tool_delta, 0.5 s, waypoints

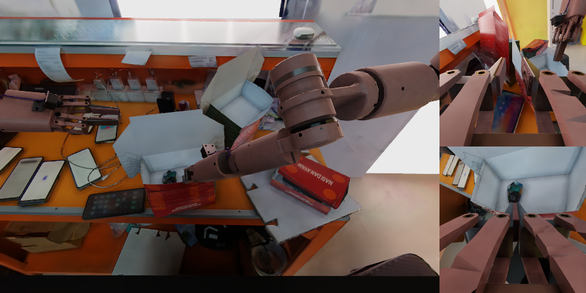R -78 411 290, -57 74 35, 81 43 40, 0. L -250 300 387, 93 27 24, 16 30 -94, 22. Base. Head 0 46. Camera 575, 0 72 69, 100 0 0

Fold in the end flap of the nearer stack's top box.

R500500500500500500500 L504501548503500503501 B500500500 E500499
